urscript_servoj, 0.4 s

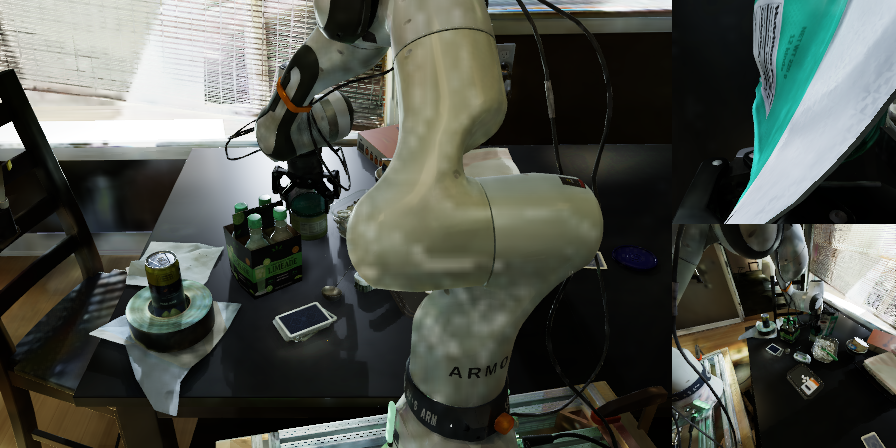R joints -2 46 10 -100 -20 150 -137, 681 81 70, 12 -4 -99, -35 -93 0, 83. Camera -491 229 772, 83 -15 -53, -18 -98 -1
servoj([-0.0378, 0.7962, 0.1729, -1.7367, -0.3423, 2.6189, -2.3914])
rq_move(14)

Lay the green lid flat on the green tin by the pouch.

servoj([-0.0251, 0.7905, 0.1620, -1.7384, -0.3440, 2.6194, -2.3805])
rq_move(59)
